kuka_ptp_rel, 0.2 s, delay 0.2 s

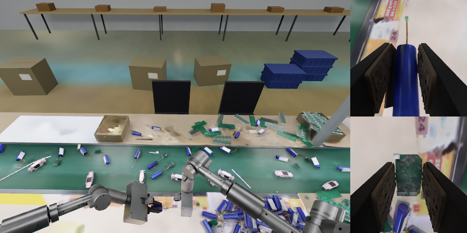R joints 129 -111 -116 -61 17 87 -39, 398 -51 68, 1 0 -100, 100 -6 1, 24. L joints 77 93 -44 -82 -53 36 47, 383 74 79, 8 -69 -71, -99 -11 0, 22. Torso joints 397. Base. Camera 83 0 890, 75 -1 -66, -1 -100 0

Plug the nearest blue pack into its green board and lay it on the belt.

R: PTP_REL {A1 0.32, A2 0.00, A3 -0.53, A4 0.04, A5 0.31, A6 0.07, A7 -1.28}
R: GRIP(23.5)
L: PTP_REL {A1 -0.93, A2 -0.03, A3 0.39, A4 0.03, A5 -0.46, A6 1.09, A7 0.25}
L: GRIP(0.0)
